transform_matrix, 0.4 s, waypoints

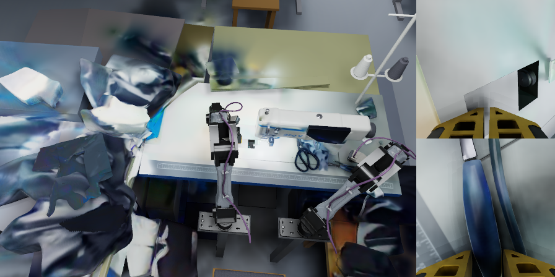R 270 -401 13, 15 30 -94, 88 -47 -1, 20. L 380 119 13, 7 -59 -80, -10 -80 59, 0. Camera -347 198 1369, 47 4 -88, 8 -100 0
right matrix: 0.441 0.884 0.154 0.270 0.830 -0.467 0.305 -0.401 0.341 -0.007 -0.940 0.013; gripper: 0.020
left matrix: 0.992 -0.102 0.068 0.380 -0.042 -0.804 -0.593 0.119 0.115 0.585 -0.803 0.013; gripper: 0.000

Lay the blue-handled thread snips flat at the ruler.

right matrix: 0.416 0.880 0.228 0.275 0.859 -0.463 0.218 -0.407 0.298 0.105 -0.949 0.057; gripper: 0.011
left matrix: 0.994 -0.091 0.053 0.376 -0.047 -0.830 -0.556 0.096 0.095 0.550 -0.829 0.006
